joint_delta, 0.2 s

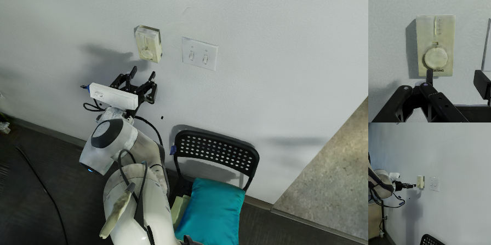R joints 12 14 22 -111 -129 130 -45, 706 319 467, 100 -6 -1, -6 -100 0, 59. Camera 132 20 1243, 48 14 -86, 29 -96 0

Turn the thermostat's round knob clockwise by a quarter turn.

R501511500516499501493499
